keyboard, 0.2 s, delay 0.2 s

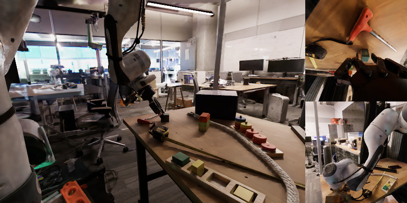R 43 228 716, 53 85 -5, 7 1 100, 49. Camera 258, -1 21 98, 100 3 0

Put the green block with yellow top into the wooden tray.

> x49
